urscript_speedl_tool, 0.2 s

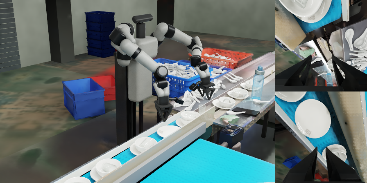R 138 707 1512, 3 100 1, 31 0 -95, 23. L 422 688 1796, 13 99 7, -46 0 89, 59. Base. Camera 835, 0 34 94, 100 0 0

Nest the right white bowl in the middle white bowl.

speedl(in_tool([-0.123, 0.044, -0.002, -0.21, -0.18, -0.42]), a=5) # right
rq_move(186) # right
speedl(in_tool([0.129, -0.007, 0.017, -0.02, -0.27, 0.55]), a=5) # left
rq_move(89) # left
set_base([0.000, 0.000, 0.00])
